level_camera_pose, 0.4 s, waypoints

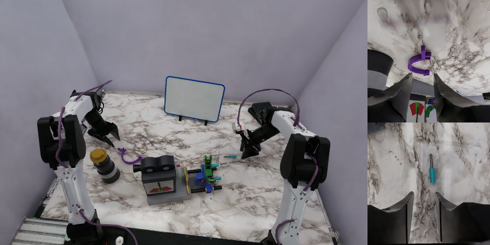R 289 746 440, -64 77 -8, 5 15 99, 36. L -298 743 483, 17 98 -7, 46 -1 89, 35. Camera 810, 2 78 63, 100 -3 0
R572686360436577492505515599036 L425686371517598493546499589035

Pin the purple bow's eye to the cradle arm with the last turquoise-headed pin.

R571686362430571498498501600037 L426686371517598493546499589033
